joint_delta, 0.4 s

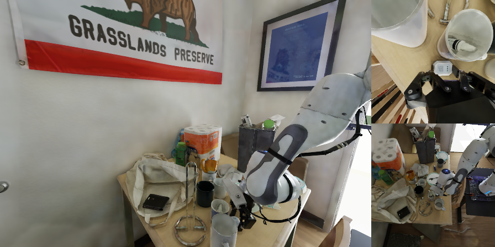R joints -3 28 13 -137 25 176 100, 522 91 18, 17 17 -97, 88 -47 8, 60. Camera 262 582 563, 77 -60 -20, -61 -79 2

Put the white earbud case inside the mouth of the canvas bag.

R494499504500500494499460
